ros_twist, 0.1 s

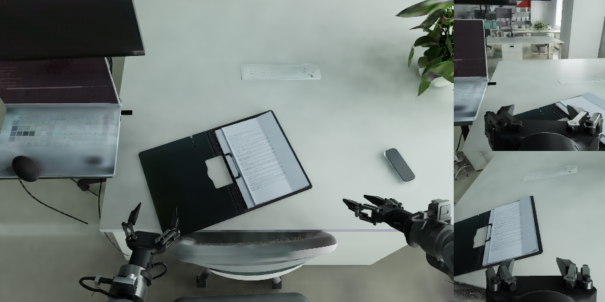R 437 -299 189, 63 40 -67, 24 -92 -32, 72. L 419 210 234, 95 -16 -27, -17 -99 -1, 89. Camera 114 52 1095, 47 -2 -88, -4 -100 0

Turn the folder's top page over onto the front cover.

right_twist: {linear: {x: 0.147, y: 0.062, z: -0.162}, angular: {x: 0.85, y: 0.87, z: -0.05}}
right_gripper: {position: 0.055}
left_twist: {linear: {x: 0.000, y: 0.000, z: 0.000}, angular: {x: 0.00, y: 0.00, z: 0.00}}
left_gripper: {position: 0.089}
